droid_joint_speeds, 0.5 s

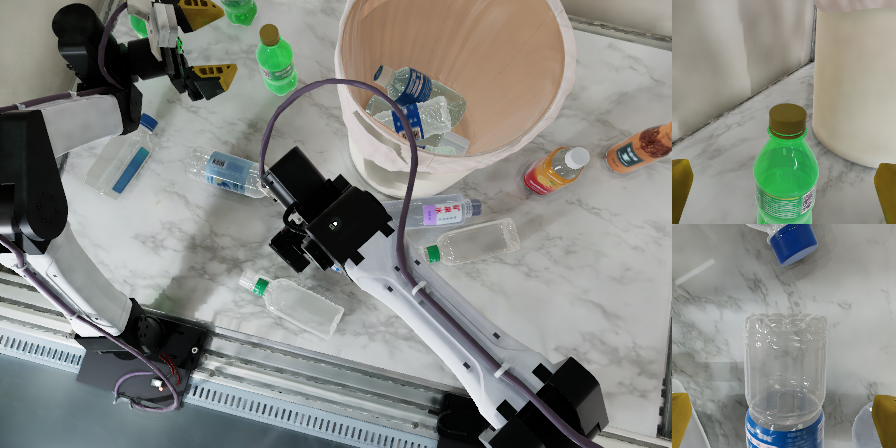R joints 57 115 96 -56 0 -4, 244 67 96, 14 23 -96, 87 -50 1, 92. L joints 16 120 62 54 77 4, 472 263 161, 48 -88 0, -88 -48 0, 90. Camera 143 8 759, 16 4 -99, 24 -97 0

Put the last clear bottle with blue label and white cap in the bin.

[0.00, 0.10, -0.17, 0.26, -0.01, 0.00, 0.01, 0.00, 0.00, 0.00, 0.00, 0.00, 0.00, 0.03]
